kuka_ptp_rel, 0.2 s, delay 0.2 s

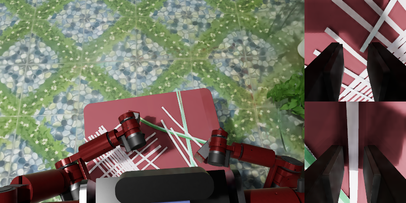R joints 123 -80 16 95 35 -95 33, 258 -234 15, 0 -1 -100, -66 75 0, 18. L joints -105 -112 157 -81 -6 107 35, 319 94 81, 0 0 -100, -97 26 0, 22. Camera 13 19 1246, 38 -2 -93, -6 -100 -1

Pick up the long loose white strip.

R: PTP_REL {A1 -0.05, A2 -0.01, A3 -0.05, A4 -0.19, A5 -0.06, A6 0.25, A7 0.01}
R: GRIP(0.0)
L: GRIP(21.2)
